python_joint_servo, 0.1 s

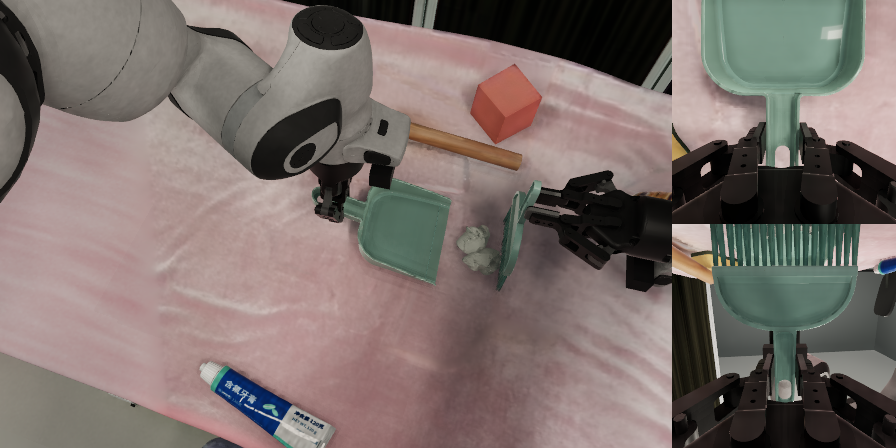R joints -19 44 8 -105 69 84 -13, 549 -110 150, -12 99 0, -99 -12 2, 19. L joints 26 24 -34 -132 22 150 13, 517 146 55, 0 -4 -100, -99 -12 1, 28. Camera 87 -14 840, 44 17 -88, 36 -93 0
right.servo_j([-0.336, 0.762, 0.140, -1.837, 1.213, 1.460, -0.222])
right.gripper.move(0.019)
left.servo_j([0.448, 0.411, -0.601, -2.296, 0.384, 2.614, 0.221])
left.gripper.move(0.028)

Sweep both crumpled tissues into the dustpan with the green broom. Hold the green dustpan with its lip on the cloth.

right.servo_j([-0.288, 0.724, 0.183, -1.908, 1.282, 1.539, -0.255])
right.gripper.move(0.000)
left.servo_j([0.443, 0.427, -0.590, -2.292, 0.398, 2.626, 0.216])
left.gripper.move(0.000)
